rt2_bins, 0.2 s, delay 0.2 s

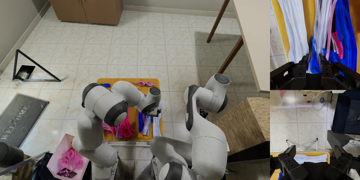R 249 -389 307, -1 2 -100, -100 2 1, 85. L 329 -121 64, -2 -1 -100, 15 99 -1, 22. Camera -198 -19 1247, 53 2 -85, 2 -100 -1

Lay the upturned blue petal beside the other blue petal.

0 128 128 128 128 128 128 0 128 128 128 128 128 128 187
